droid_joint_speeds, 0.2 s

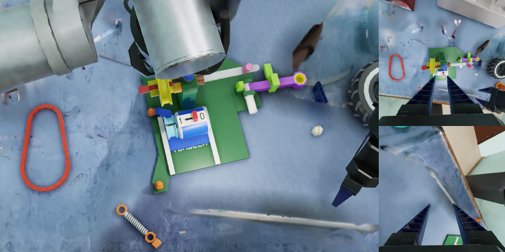R joints 103 -143 -91 -86 -121 83 58, 250 -302 54, -52 17 -84, -63 58 51, 62. L joints -112 39 -74 -84 95 87 6, 425 -7 229, 25 -3 -97, 18 -98 8, 31. Camera 155 -2 858, 27 -3 -96, -1 -100 3

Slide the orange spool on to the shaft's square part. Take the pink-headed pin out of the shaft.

[-0.24, 0.16, 0.20, -0.77, 0.96, -0.04, 0.06, 0.40, -0.03, -0.19, 0.10, 0.27, -0.01, -0.04, 1.32, 0.70]
